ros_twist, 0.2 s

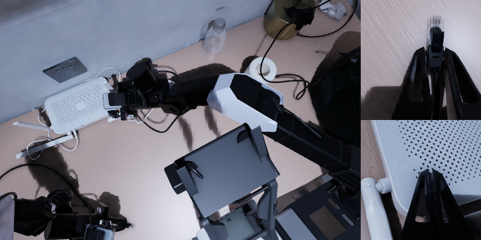R 494 133 48, 45 77 -46, 89 -40 20, 0. L 163 262 11, -47 -57 -67, -78 63 0, 11. Camera 242 25 735, 15 -8 -99, -48 -88 0

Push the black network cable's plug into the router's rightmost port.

right_twist: {linear: {x: -0.001, y: 0.000, z: 0.004}, angular: {x: 0.00, y: 0.00, z: 0.00}}
right_gripper: {position: 0.000}
left_twist: {linear: {x: 0.000, y: 0.000, z: 0.000}, angular: {x: 0.00, y: 0.00, z: 0.00}}
left_gripper: {position: 0.000}
